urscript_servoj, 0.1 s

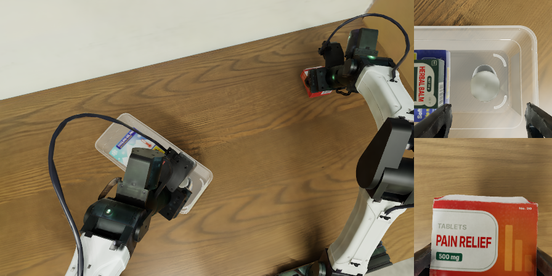R joints -26 129 106 -38 -10 -20, 510 -463 82, 49 -4 -87, -8 -100 0, 67. L joints -32 86 65 -39 11 18, 298 32 149, 30 -39 -87, -79 -61 0, 54. Camera 154 -2 776, 35 -10 -93, -28 -96 0
servoj([-0.4481, 2.2559, 1.8468, -0.6596, -0.1820, -0.3416]) # right
rq_move(76) # right
servoj([-0.5628, 1.5083, 1.1258, -0.6794, 0.1888, 0.3172]) # left
rq_move(110) # left

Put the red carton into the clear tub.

servoj([-0.3864, 2.1346, 1.7510, -0.6755, -0.1802, -0.3306]) # right
rq_move(184) # right
servoj([-0.5089, 1.3560, 1.0764, -0.7515, 0.2034, 0.3441]) # left
rq_move(107) # left
